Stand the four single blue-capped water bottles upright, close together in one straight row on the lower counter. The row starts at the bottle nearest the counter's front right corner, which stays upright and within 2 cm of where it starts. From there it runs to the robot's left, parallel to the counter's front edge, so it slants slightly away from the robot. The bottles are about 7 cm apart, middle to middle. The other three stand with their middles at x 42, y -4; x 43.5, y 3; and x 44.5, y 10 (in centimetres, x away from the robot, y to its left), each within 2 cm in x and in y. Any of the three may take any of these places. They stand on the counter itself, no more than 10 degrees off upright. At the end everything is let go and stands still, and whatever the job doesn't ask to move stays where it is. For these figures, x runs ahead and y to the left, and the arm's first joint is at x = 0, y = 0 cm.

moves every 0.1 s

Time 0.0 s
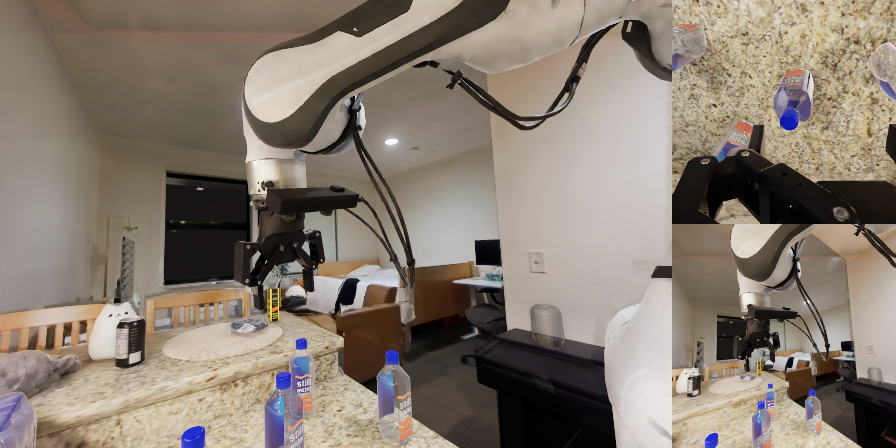C496 R480524366503598522426517435088e585453298

R499506513499503500474
R499511525497506501474
R498516539497508502476
R496519547496509502487
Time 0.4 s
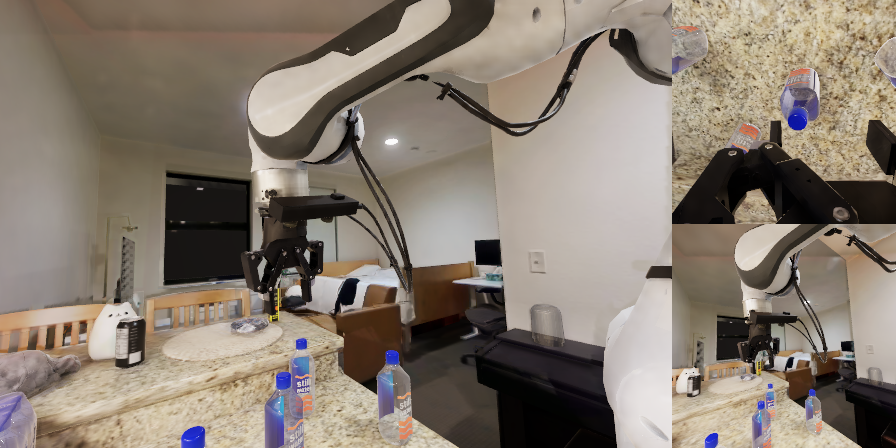C496 R480527372504598519423515438063e583452300

R494519548496509502500
R492517549497509502500
R491515549497508502500
R491513549497508502500
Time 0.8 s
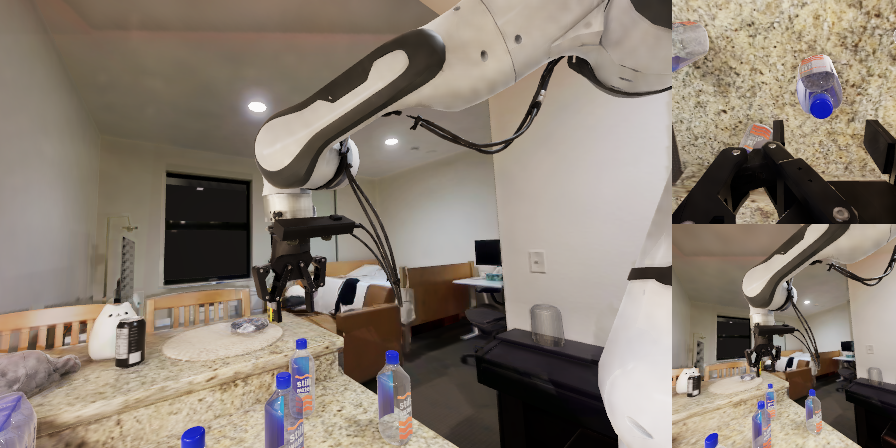C496 R480534385503599514417511445062e577451308

R491513550498508502500
R491513551498508501500
R491513550498508501500
R491514551498508501500
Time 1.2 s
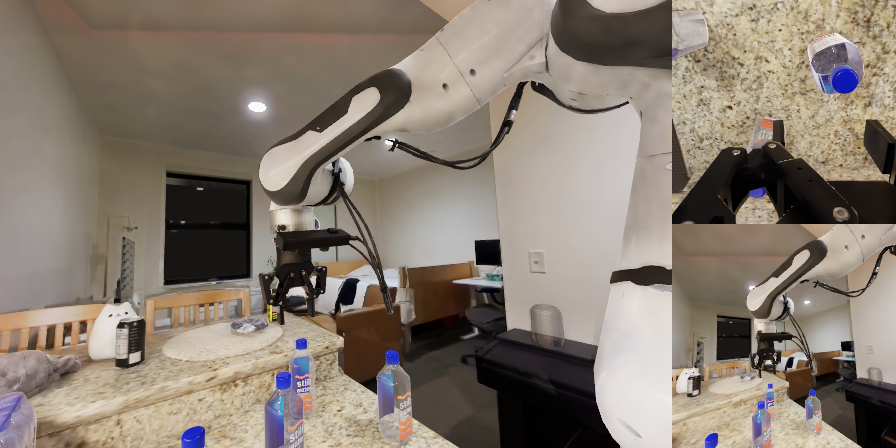C496 R479539398503599510413507451062e570451317

R491515553498509501500
R492515552498509501500
R492516553498509501500
R492516553498509501500
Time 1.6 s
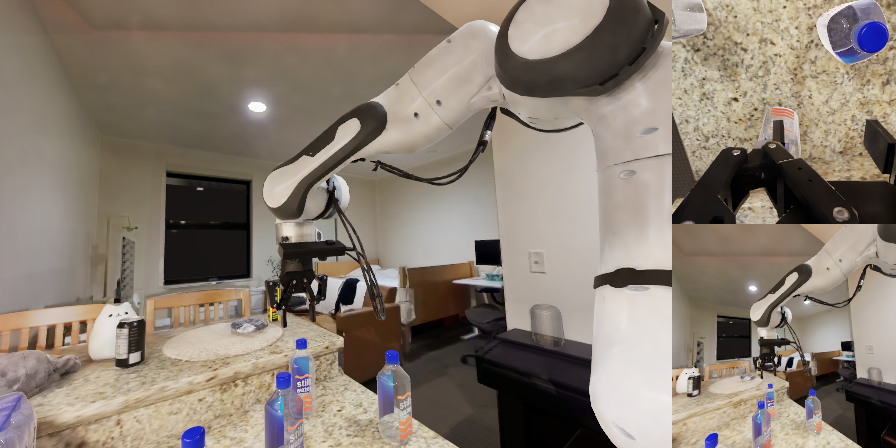C496 R479545411502600506409504458062e565453327

R491516552498509501500
R491517551498509501500
R491517548499508501500
R492516544499508501500
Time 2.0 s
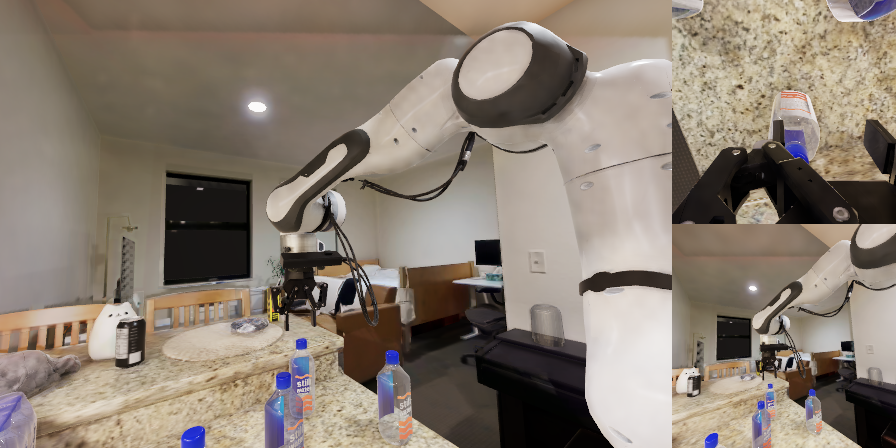C496 R478551423501600503407502465062e559456337

R492513538499507501500
R493507528500505501500
R493505523500505501500
R494503520500505501500
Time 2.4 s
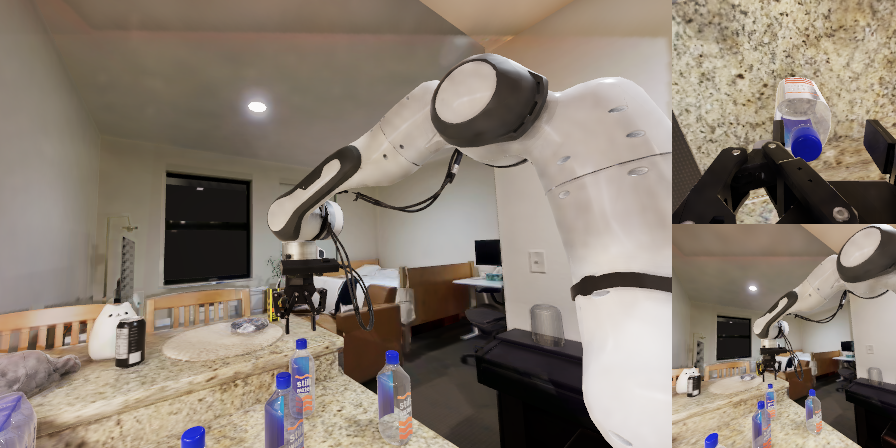C496 R477555430501600501405501469062e556459344

R495503519500504501500
R496503518500504501500
R497503517500504501500
R497503515500504501500
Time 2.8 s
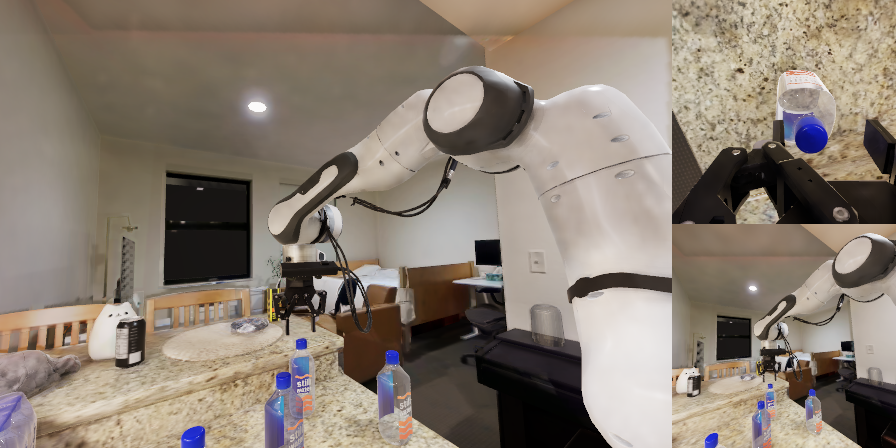C496 R477556433501600500404501471062e555460346

R497502515500504501500
R496502515500504501500
R496501512500503501500
R497499510500503501500
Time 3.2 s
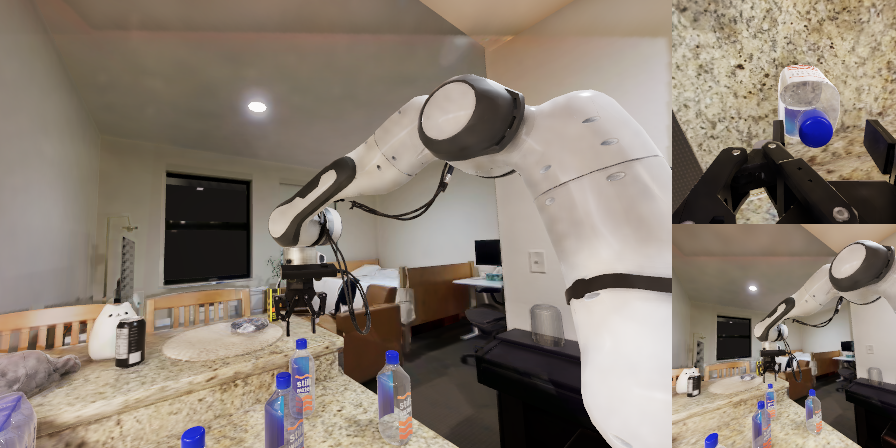C496 R477558436501600500404501472062e554461348

R497498508
R498497507
R498496506
R498496505
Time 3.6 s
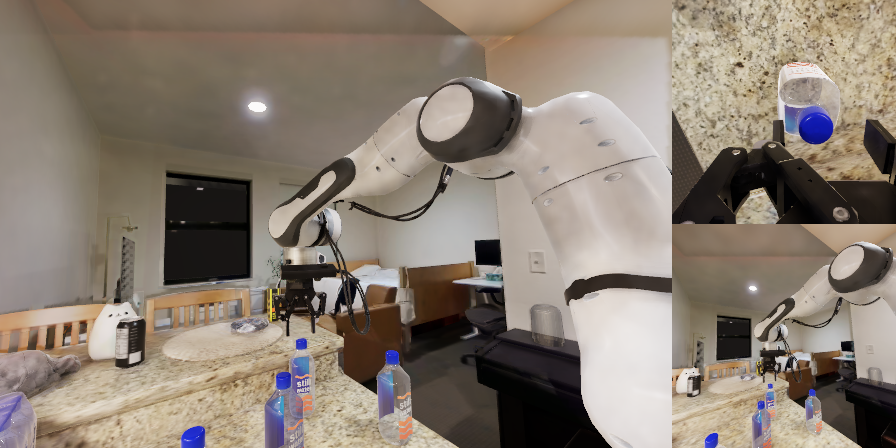C496 R476558437500600500404500473062e554462349

R498497504
R499499502
hold
hold
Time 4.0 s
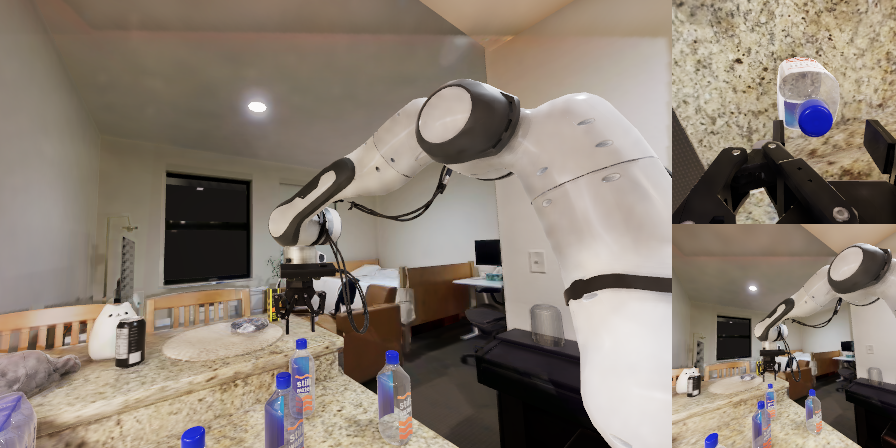C496 R476558438500600501403500475062e554462350

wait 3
R501511500
R501523502
R501528502
R500529502
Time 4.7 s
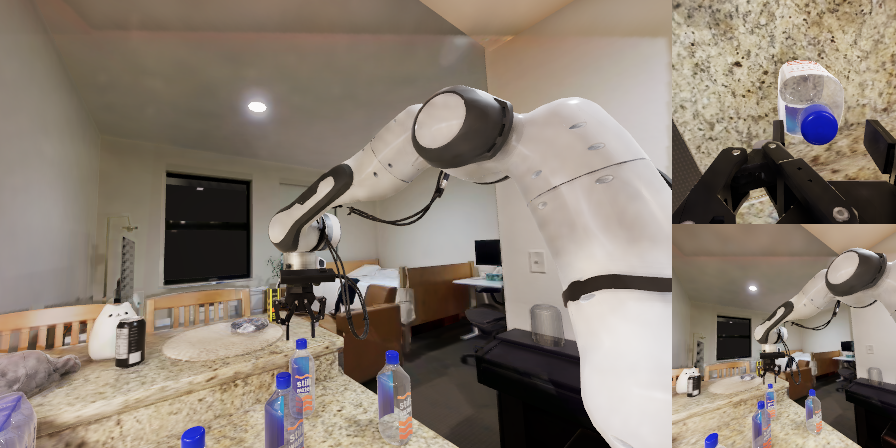C496 R476561438500600499403500475062e553463351

R500522501501500500492
R501515500501499501492
R502509500502499501482
R502506500502499501488
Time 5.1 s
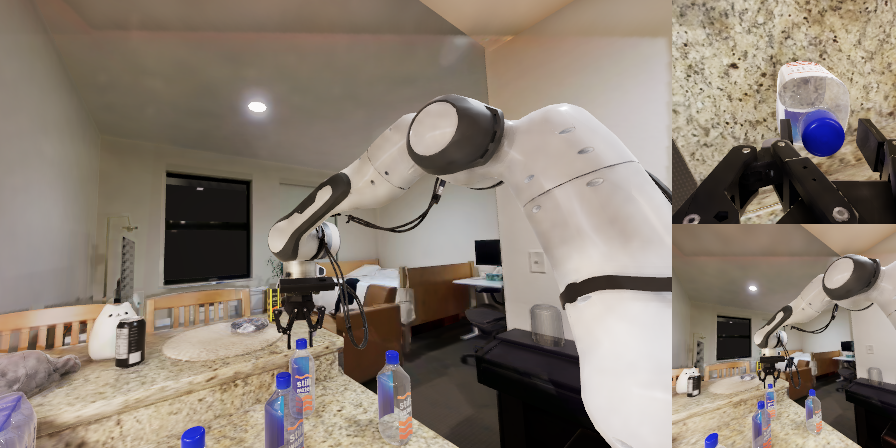C496 R476567439501600498403500475047e551465353

R502505499502499501462
R502505499502499501472
R502504499502499501460
R503503499502499500469
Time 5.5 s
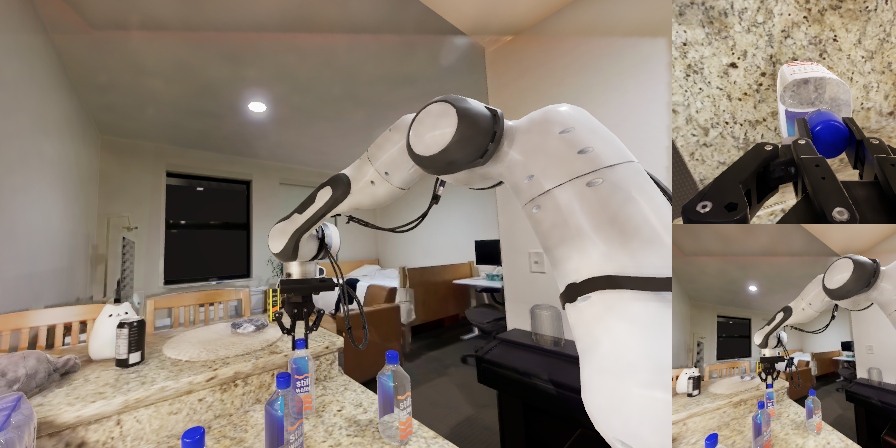C496 R476567439500600498403500475029e551465353

R503497499502499500472
R503492499502499500472
R503483499502499500472
R503474499
R503476498
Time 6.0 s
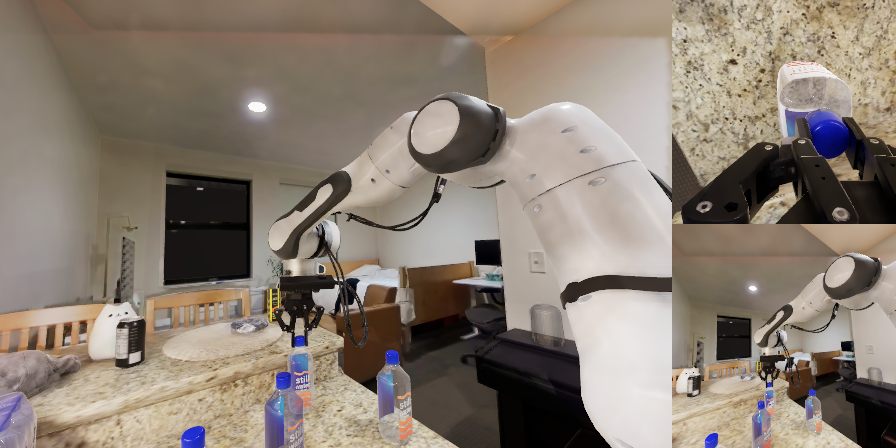C496 R475564439499600500403499475029e552464353

R504481497
R505488495
R505493495
R505495495
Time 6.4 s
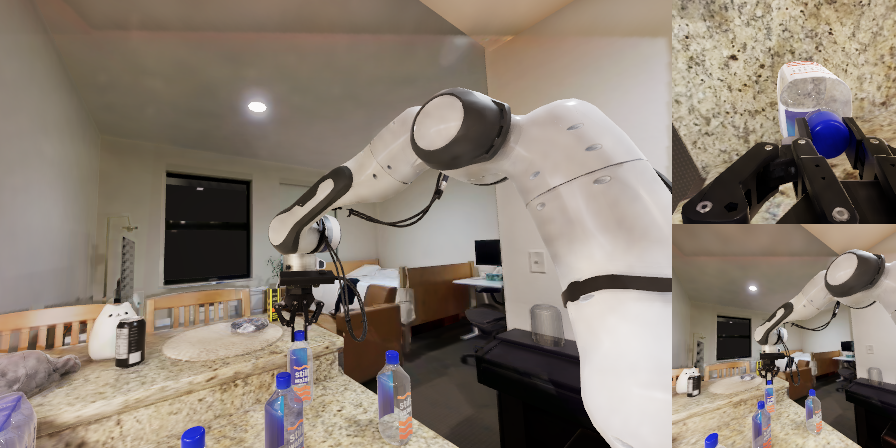C496 R475562440499600500403499475029e552464351

R505495495
R504495496
R503495497
R502497499
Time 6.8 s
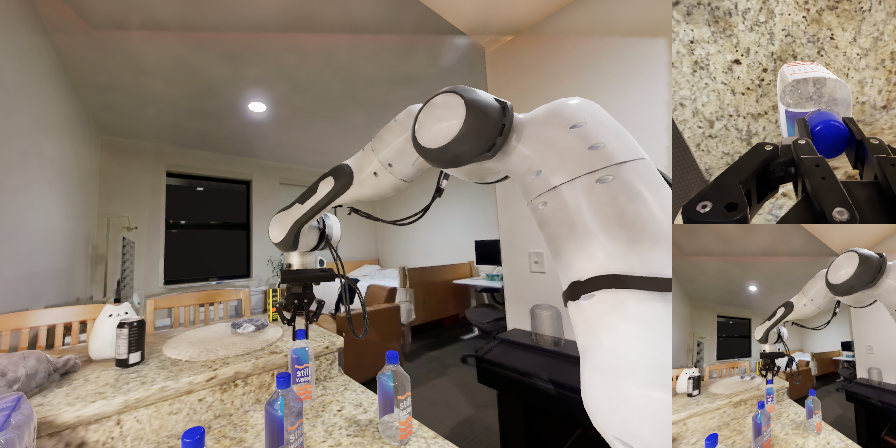C496 R476561439500600500403500475029e553463351

hold
hold
hold
hold
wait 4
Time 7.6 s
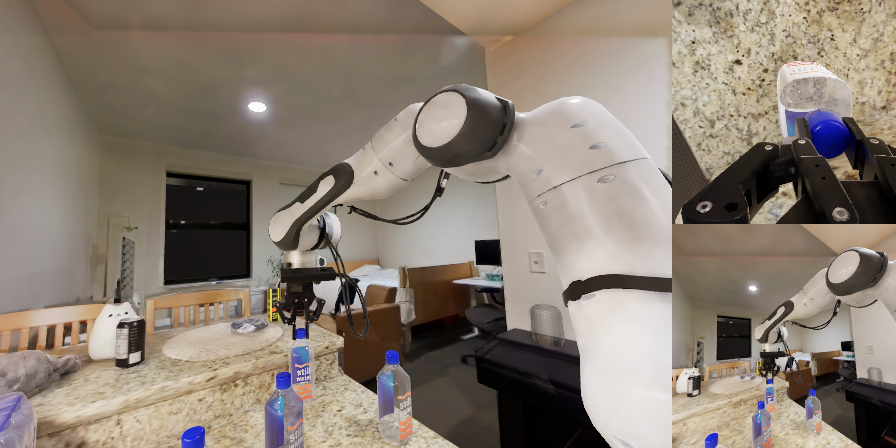C496 R476560438500600500403500475029e553463350

R509501492500497500490
R517501485500494500490
R528500476501492500490
R535497470501491501490
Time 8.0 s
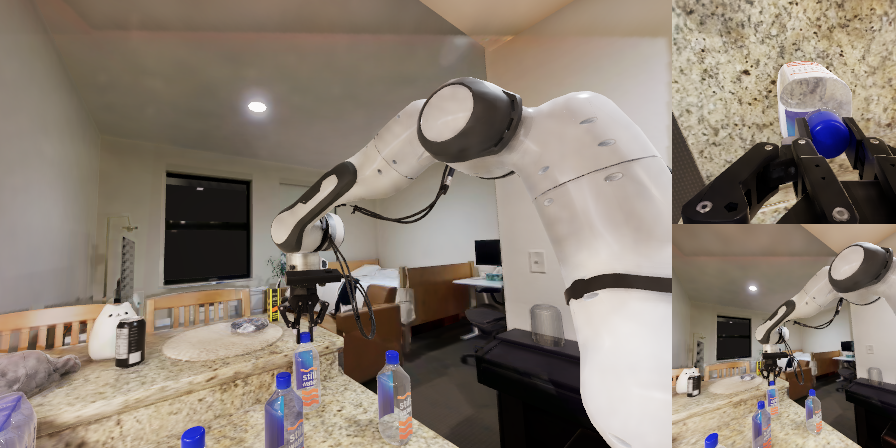C496 R481562434502600498405502468029e555461348

R533495471502493502490
R534495469502493503490
R534496467502494504490
R534497465501494505490
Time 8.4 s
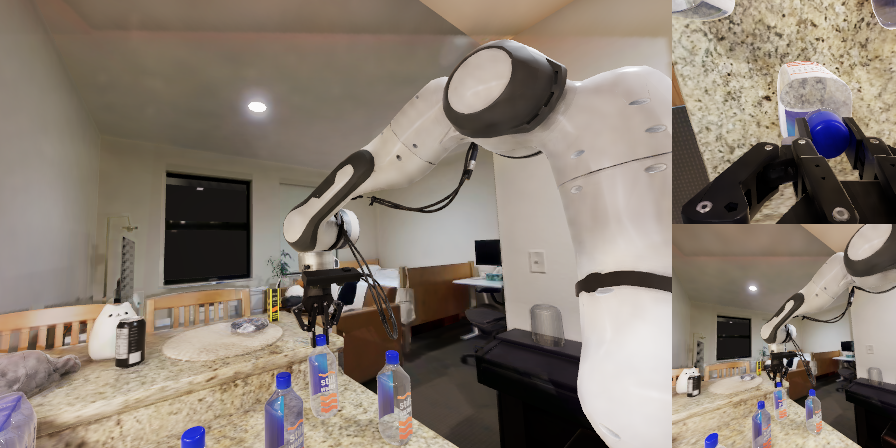C496 R491561426504600498408503460029e561456339

R535497464501494505490
R536497464502493505490
R536497465502493505490
R534500465502494505490
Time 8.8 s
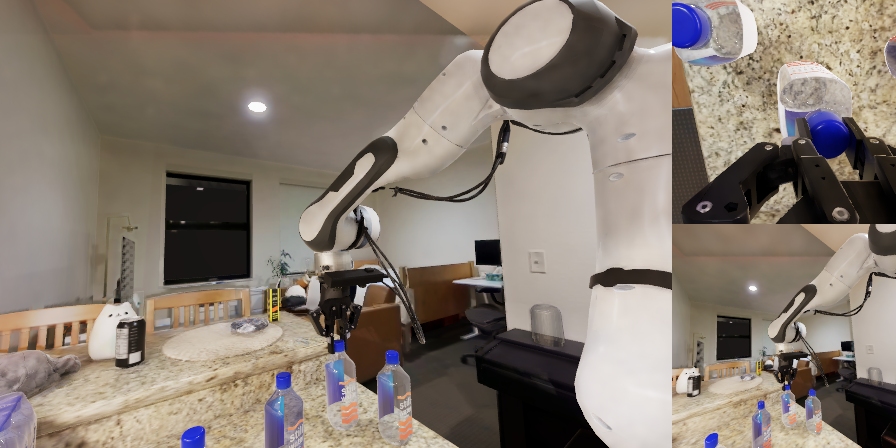C496 R502561415504600498412502453029e567452328

R531502469502495505490
R527503473502496505490
R521503479503496505490
R515502485503498505490
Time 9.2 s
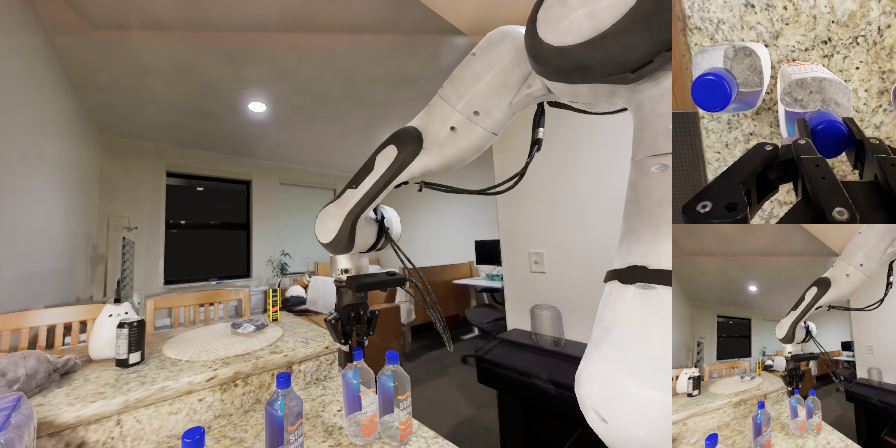C496 R511563407504600498415502447029e573451318

R510502489502499505490
R507502492502500505490
R505502494502500505490
R503502496502500504490
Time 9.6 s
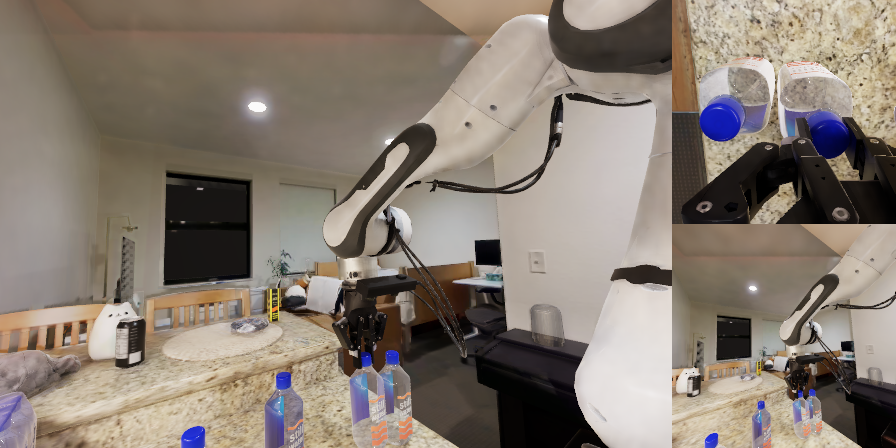C496 R514564403504600498416502446029e575451314

R503502496502500504490
R502501497502500505490
R502501498502500505490
R500500499502501505490
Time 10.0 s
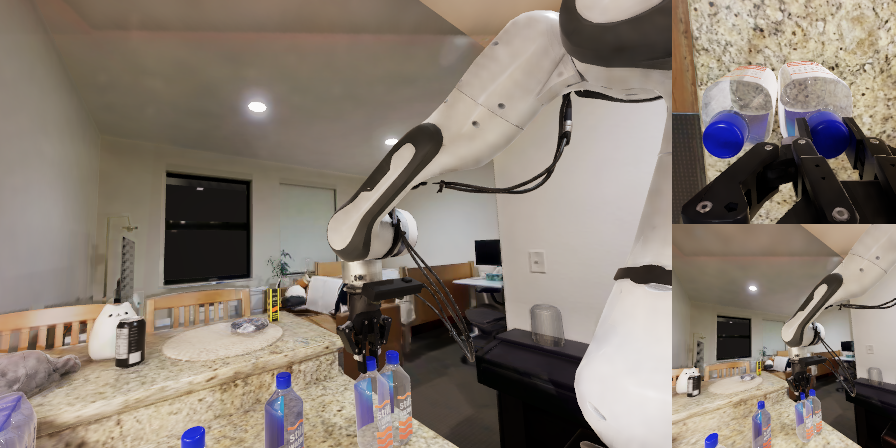C496 R516566401504600498417502444029e576451313

R498499501502501505490
R496498502502501504490
R495497503502501504490
R495497503502502504490
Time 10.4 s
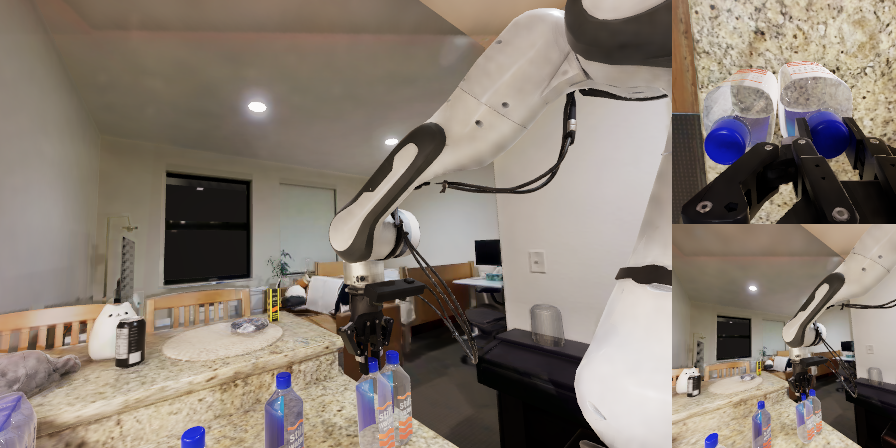C496 R517566401504600498417502444029e577451312

R495497503502502504490
R496498503501501504490
R498498502
hold
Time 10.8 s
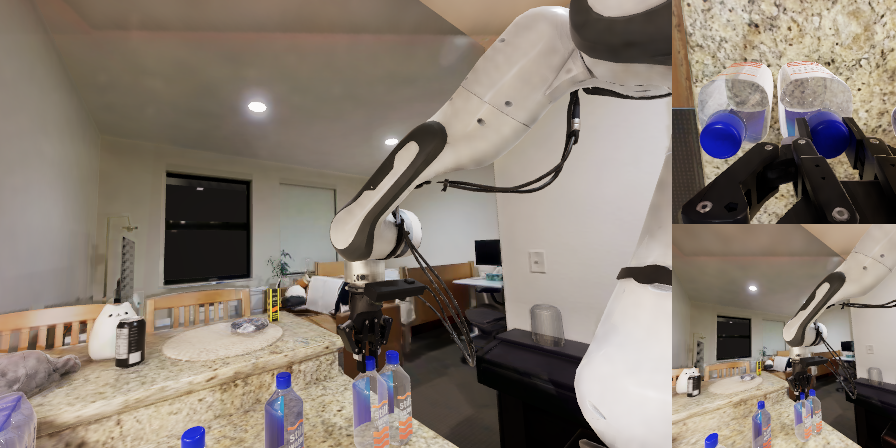C496 R516565401500600500416500445029e577451311

hold
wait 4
R500503500
R500506500
R500507500
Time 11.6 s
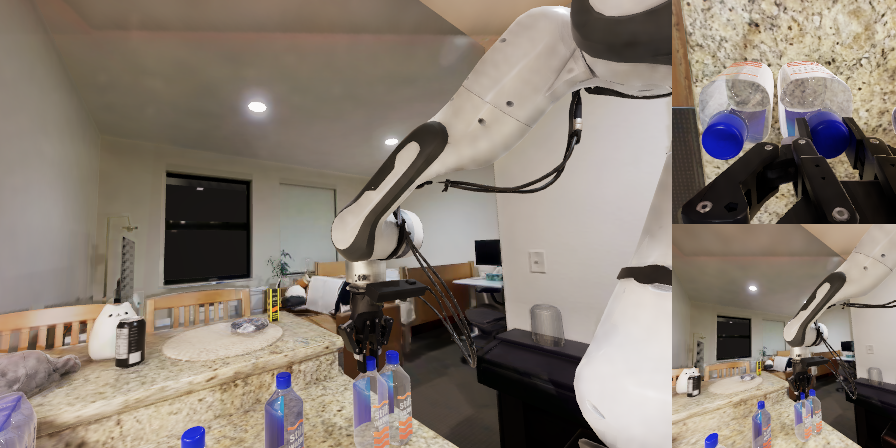C496 R516566401500600500416500445029e578451311

R499507501
R499505501500500500530
R498503501500500500530
R498499501500500499534
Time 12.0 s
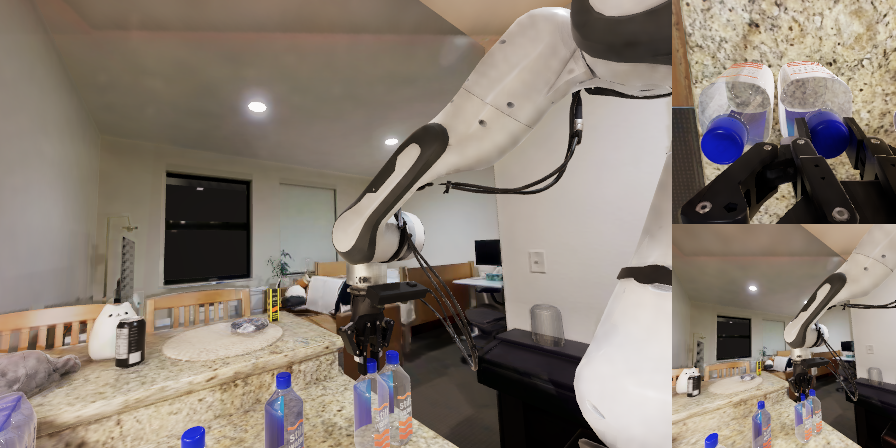C496 R516567401499600500416500445035e578451311

R498497501500500499532
R498488501500497499523
R497479501500495499513
R485469497499492499500
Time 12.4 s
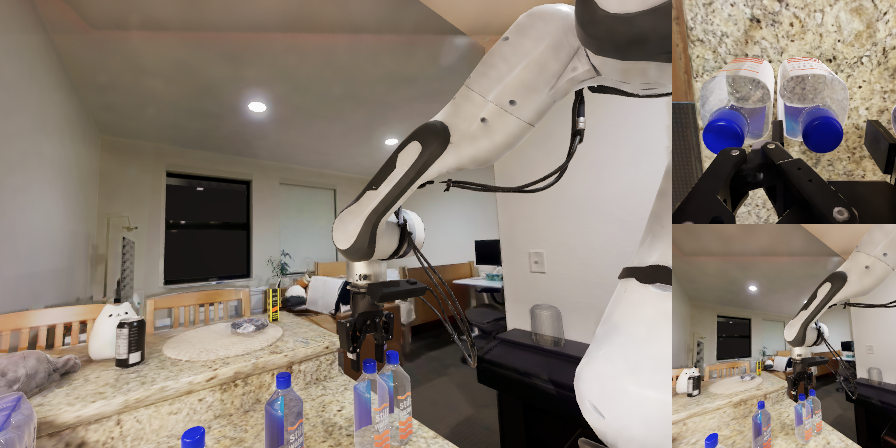C496 R516564402499600502418500443063e578451310

R474463491499490499500
R462468486498490498500
R454476483498490498500
R455485483497492498500
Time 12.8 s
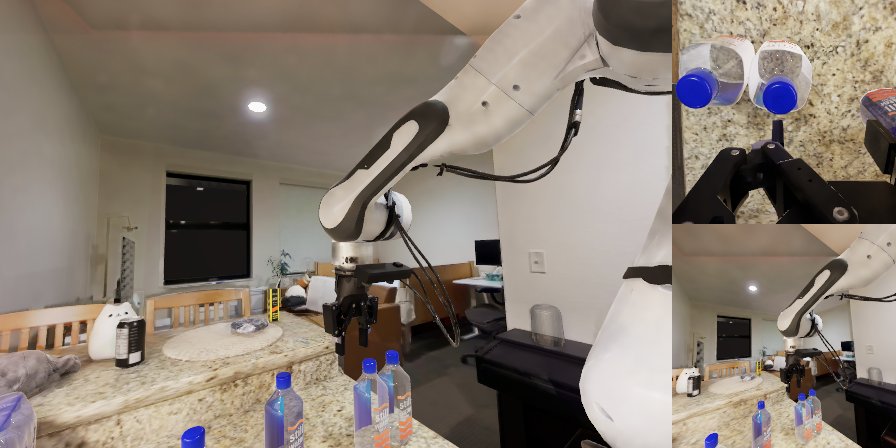C496 R506555399497600503424500435063e578451308

R454492484497493497500
R453498485496493497500
R454500486496494497500
R453503486496495497500
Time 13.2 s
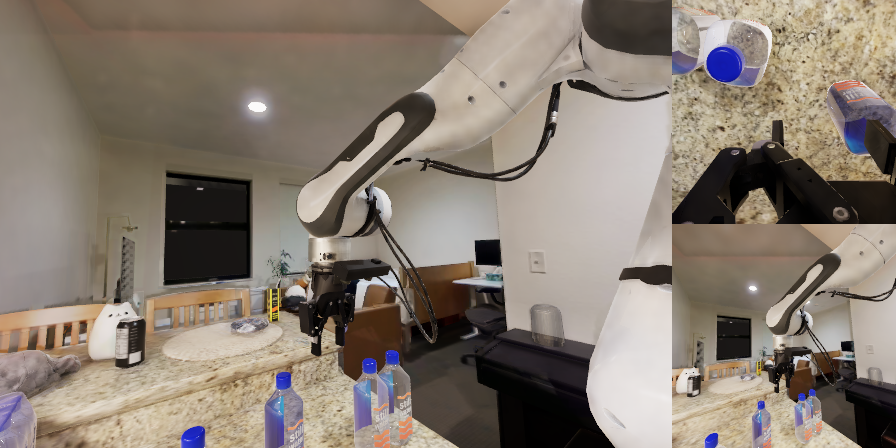C496 R494554395497600503431500428063e576451311

R455504487496496496500
R459505489496497496500
R464505491497498496500
R475504494497500496500
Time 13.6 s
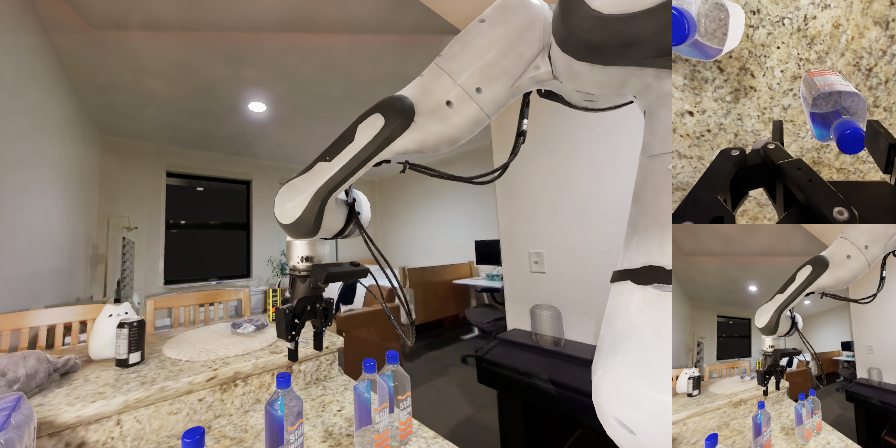C496 R483555392497600502435499424063e572451315

R480503495498500496500
R482503496498500496500
R483503495499500496500
R483503495499500496500
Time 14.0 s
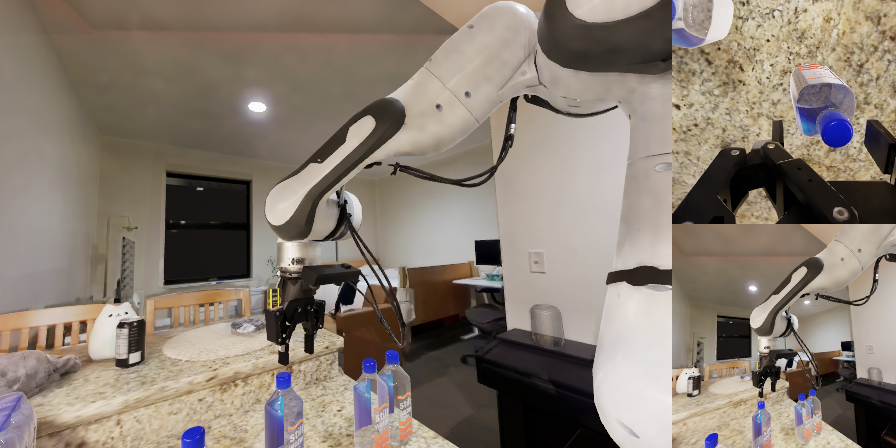C496 R479556391497600501437498422063e570451318

R484504496499500496500
R485504497499500496500
R485504498499500496500
R486504498500500496500
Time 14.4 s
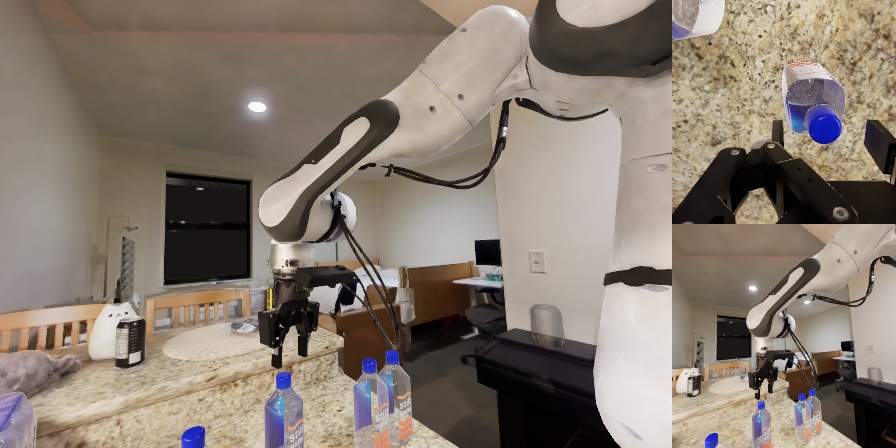C496 R476556390497600500439498421063e568451319

R489503499500501496500
R491502500500501496500
R493501501500502496500
R494501501500502496500
